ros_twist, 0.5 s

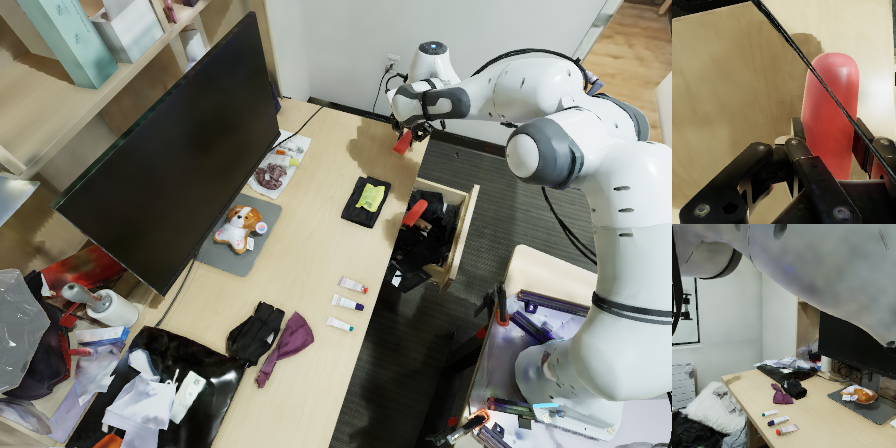R 552 -522 48, 4 -6 -100, -100 7 -5, 38. Camera 365 322 921, 24 -45 -86, -88 -47 0

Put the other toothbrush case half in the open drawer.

twist: {linear: {x: -0.131, y: 0.112, z: 0.015}, angular: {x: -0.29, y: -0.12, z: 0.05}}
gripper: {position: 0.000}
